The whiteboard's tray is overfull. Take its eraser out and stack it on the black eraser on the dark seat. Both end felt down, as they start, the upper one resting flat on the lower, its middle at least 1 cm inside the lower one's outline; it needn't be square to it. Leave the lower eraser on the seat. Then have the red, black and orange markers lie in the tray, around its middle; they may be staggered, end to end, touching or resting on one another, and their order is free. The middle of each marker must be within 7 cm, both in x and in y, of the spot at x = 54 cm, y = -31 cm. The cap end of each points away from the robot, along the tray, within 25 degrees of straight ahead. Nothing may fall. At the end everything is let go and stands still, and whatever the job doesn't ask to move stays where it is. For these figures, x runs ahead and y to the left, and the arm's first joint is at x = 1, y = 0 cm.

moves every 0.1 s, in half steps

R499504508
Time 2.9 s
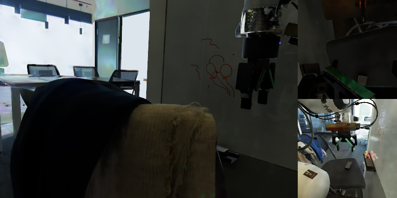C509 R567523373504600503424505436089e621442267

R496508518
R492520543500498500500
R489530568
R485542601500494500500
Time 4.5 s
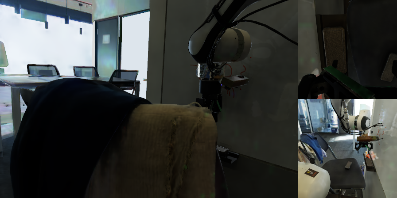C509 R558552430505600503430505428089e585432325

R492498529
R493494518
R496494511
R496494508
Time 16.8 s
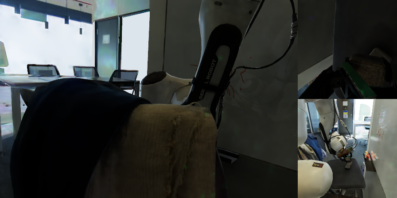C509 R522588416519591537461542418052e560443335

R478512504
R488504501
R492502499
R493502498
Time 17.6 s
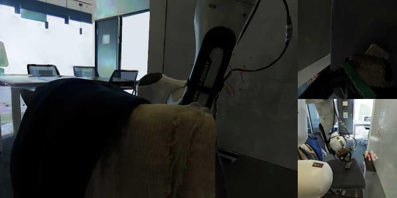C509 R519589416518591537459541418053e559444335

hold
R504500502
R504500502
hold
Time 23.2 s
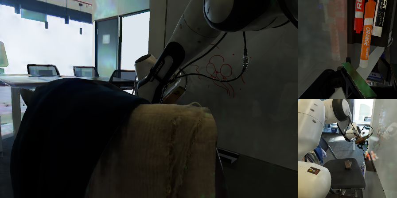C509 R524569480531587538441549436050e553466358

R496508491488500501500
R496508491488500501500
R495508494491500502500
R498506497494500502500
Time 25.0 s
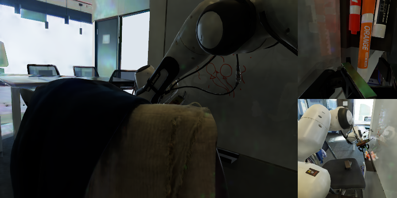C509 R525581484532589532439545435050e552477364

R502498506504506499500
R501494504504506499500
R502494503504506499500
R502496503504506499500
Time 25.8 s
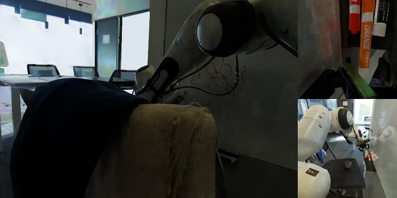C509 R525581484533589532437546437050e552477364

hold
R500498500502500499460
R500498500502500499460
R500500500502500499460
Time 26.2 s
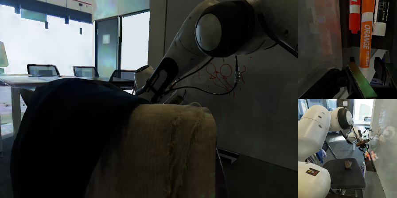C509 R525581484534588532437547438033e551477364

R501500502500500500463
R501500502500498500472
R501500502500498500482
R501500502500498500484
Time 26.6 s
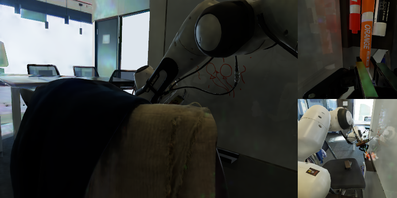C509 R525581485534588533437547438017e551477364

R501500502500500500484
R501486494500500500484
R503470488
R502446486
R500426483
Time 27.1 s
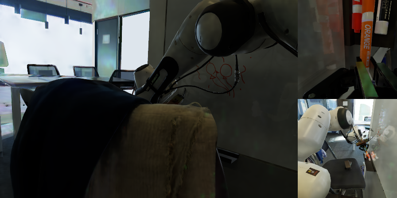C509 R525578485534588534437548438016e552476364

R502424476500506503490
R508432467501510504490
R519456456504526509490
R528476444508538514490
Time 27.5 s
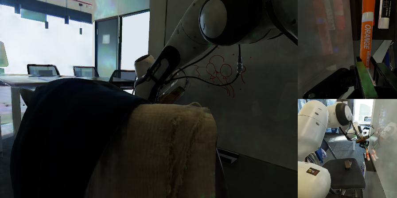C509 R525569485533588535432548444016e552471361

R539490431514556522490
R541494422519568528490
R547496412526584538490
R551496404531596544490
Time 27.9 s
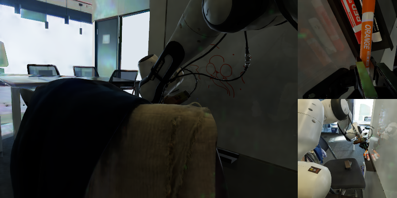C509 R531569478535587534413544478016e553465356

R559496396534608549490
R563496388535616554490
R570496383537624557490
R573496381539630558490
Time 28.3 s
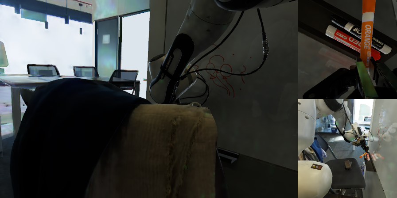C509 R541569468534588533411520540016e554456348

R577498380540634560490
R577500383540636560490
R576502388539634558490
R574504392537632557490
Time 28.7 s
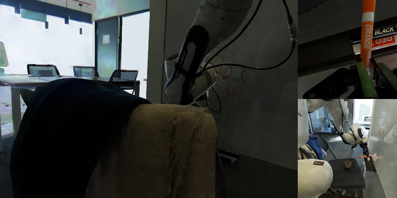C509 R554569456533589531456486589016e556448340

R569504401535624554490
R565506409532618553490
R555506419529606548490
R551506427526598545490
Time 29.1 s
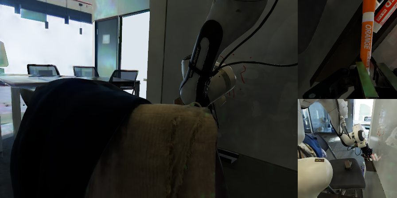C509 R566570447532590529517465592016e558444334

R538508437522582539490
R529508446518570534490
R516518461513552528490
R508526474510536523490
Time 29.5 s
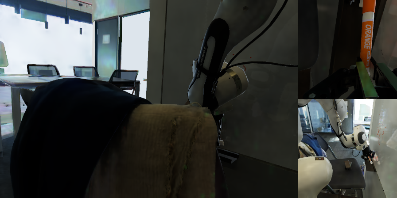C509 R572571442530591527550460577016e559442332

R501534484506522518490
R501540492502512513490e481518514
R500544497502508509490e474522519
R502544499499502506490
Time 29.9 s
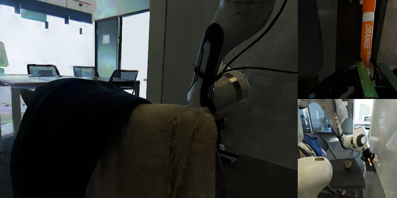C509 R573575441528592527558462572016e557444333

R502536499
R504528499
R503518500
R500510500
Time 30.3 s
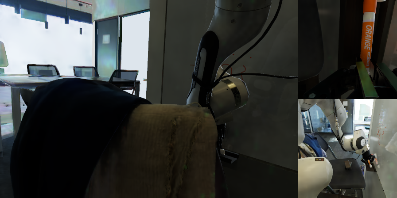C509 R574579440529592526558461572016e554446334

R496506501
R494504502500498507490
R494504502500498507490
R494504499499498506490e501500502
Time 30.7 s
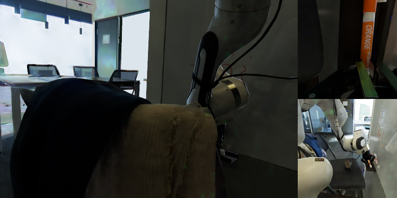C509 R574579441528592527558462572016e554446335

R496504498e501500502
R496502498
hold
hold
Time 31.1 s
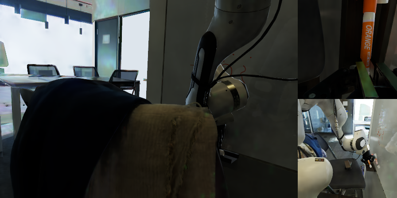C509 R573580441527593527558463572016e555446335

hold
hold
R500498500501500502514
R500498500501500502511
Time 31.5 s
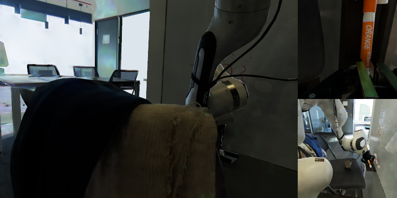C509 R573580441526593527558463572020e555446335

R500498497500500500511
R502498493
R499484488
R496470485
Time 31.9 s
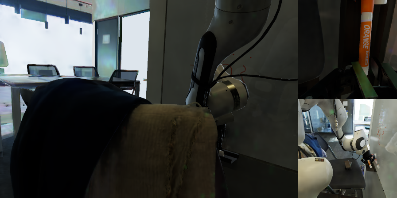C509 R573579441526592527558462572027e555446335

R491452482
R486438475497498500500
R485448474490486497500
R484464475486476495500e530470470
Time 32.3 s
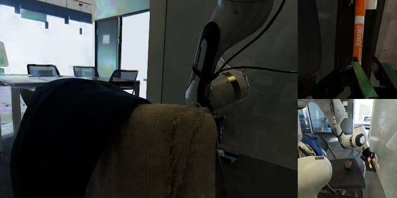C509 R571572441526592529554461574027e556443331

R484482482478458491500e534478489
R484492489473442488500
R479494496467420482500
R474492502464404479500
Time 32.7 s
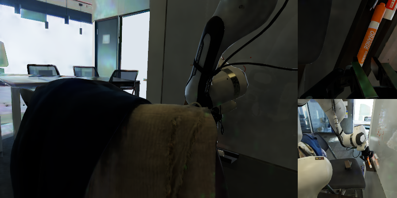C509 R568572441524593527525468591027e559442331

R470488507460388477500
R468484507458376477500
R466482508458364477500
R466482508458362477500
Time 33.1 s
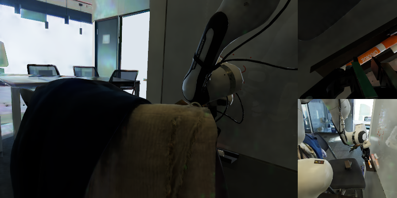C509 R562572443518596523462486591027e565441335

R478486504468396481500
R478488501468390481500
R477494500467384480500
R483496498472404483500
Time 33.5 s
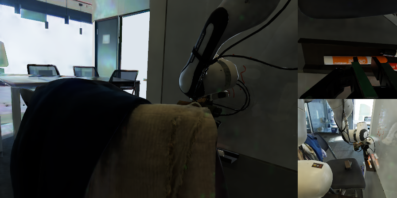C509 R558570445514597519417501556027e569441337

R480496500472394483500
R477496500471382482500
R473498500470370483500
R471498502471368484500
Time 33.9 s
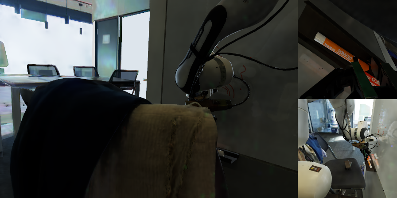C509 R553569446510598516401511498027e571441340

R474504502473378488511
R478512501476388488511
R483520500477406490509
R486528501480420490500
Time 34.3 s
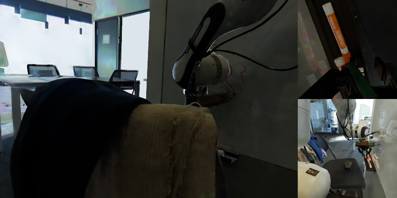C509 R549568447506599512418512444039e572442342

R490530497484442492500
R495528494487460492500
R500524493490478493500
R501520492491488494500
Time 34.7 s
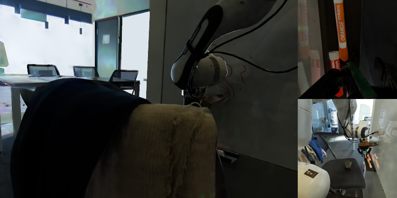C509 R548569447505599511433512427039e572443343

R504516492492496496500
R505516494492498496500
R505516494492500496500
R504516492494500495500
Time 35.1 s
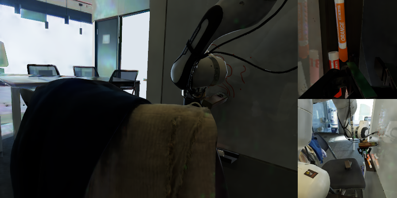C509 R548570447505599510434511426039e572443344

R502514496495502496500
R500510497
R500506500
hold
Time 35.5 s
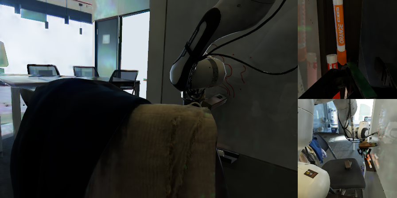C509 R548572446507599508434510425039e571444345

hold
hold
hold
hold
R503504498
